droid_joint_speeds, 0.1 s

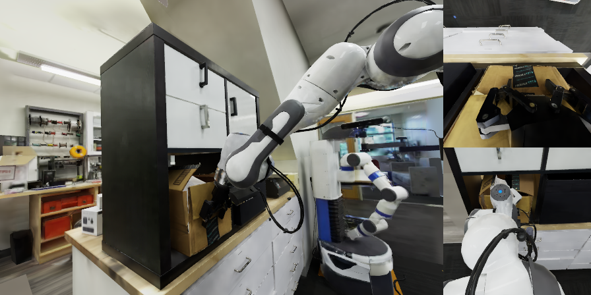R joints 10 37 -9 -99 6 160 1, 775 18 117, 42 -3 -91, 5 100 -1, 88. Camera 367 522 356, 57 -82 6, -82 -57 -5

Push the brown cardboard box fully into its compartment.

[0.01, -0.01, -0.01, -0.02, -0.01, 0.01, 0.02, 0.00]
